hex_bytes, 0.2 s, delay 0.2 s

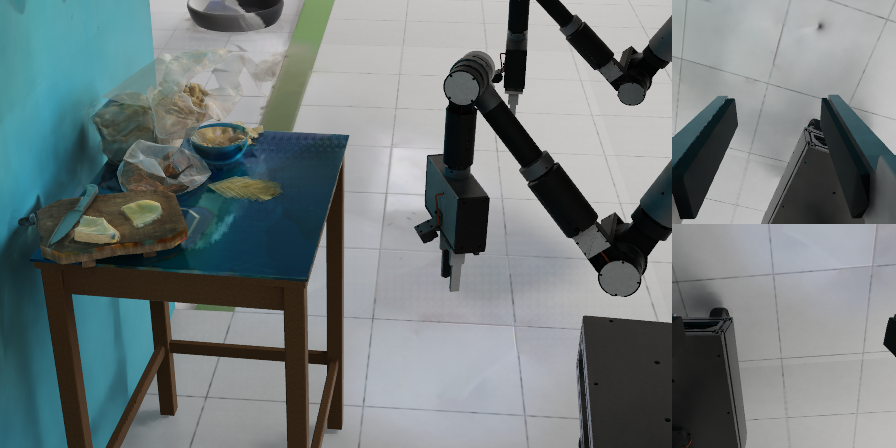R 383 863 2144, 2 100 0, 17 0 99, 82. L 167 795 1331, -1 100 -1, -20 1 98, 34. Base. Head 31 43. Camera 895, 0 47 88, 100 0 0

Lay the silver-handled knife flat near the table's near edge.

8008008008008008000028018076F87F37E55799C6800800800800800
